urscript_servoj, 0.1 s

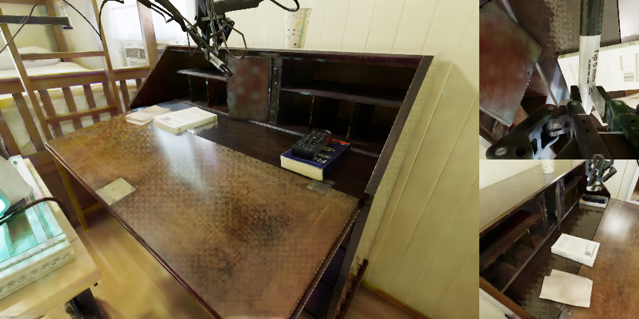R joints 21 -4 -40 -125 28 128 -110, 553 -107 234, 26 34 -90, -94 29 -16, 17. Camera 67 -669 284, 65 60 -47, 68 -73 0
servoj([0.3741, -0.0613, -0.7011, -2.1865, 0.4904, 2.2391, -1.9170])
rq_move(202)

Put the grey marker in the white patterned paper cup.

servoj([0.3527, -0.1226, -0.7132, -2.1452, 0.5708, 2.1915, -1.7510])
rq_move(255)
